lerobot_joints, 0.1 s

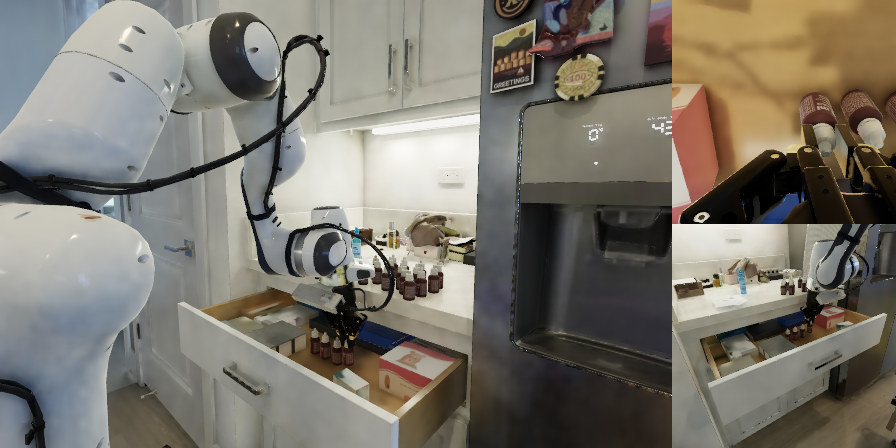R joints -1 30 -7 -123 -1 165 14, 612 -92 -116, 19 -8 -98, 37 93 0, 19. Camera -183 -369 278, 93 36 -12, 36 -93 0
{"j1.pos": -1.1, "j2.pos": 30.4, "j3.pos": -6.9, "j4.pos": -122.7, "j5.pos": -0.5, "j6.pos": 164.7, "j7.pos": 14.3, "grip.pos": 22}

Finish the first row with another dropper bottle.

{"j1.pos": 0.0, "j2.pos": 32.6, "j3.pos": -7.6, "j4.pos": -121.3, "j5.pos": -0.6, "j6.pos": 165.3, "j7.pos": 15.8, "grip.pos": 0}
